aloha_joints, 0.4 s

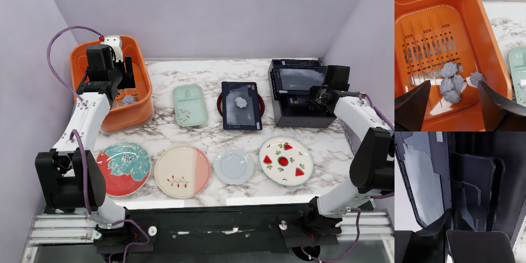R joints -10 95 65 -17 15 86, 442 -389 132, 60 -37 -71, -75 6 -66, 6. L joints 0 93 79 -15 0 -1, 478 312 227, 87 2 -50, 2 -100 0, 66. Camera -102 76 851, 49 -2 -87, -4 -100 0
[-0.002, 1.624, 1.375, -0.267, 0.001, -0.010, 0.75, -0.181, 1.655, 1.138, -0.303, 0.269, 1.499, 0.07]

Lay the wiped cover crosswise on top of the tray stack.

[-0.002, 1.624, 1.375, -0.267, 0.001, -0.010, 0.73, -0.181, 1.666, 1.119, -0.277, 0.264, 1.492, 0.24]
